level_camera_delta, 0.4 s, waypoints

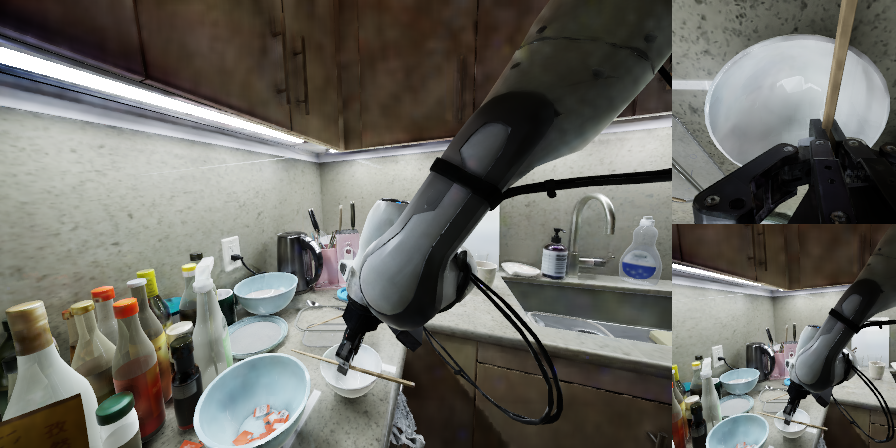R 0 350 411, -29 95 13, -40 0 -92, 6. Camera 571, -1 15 99, 100 5 0

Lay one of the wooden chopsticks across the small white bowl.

R500500500500500500515
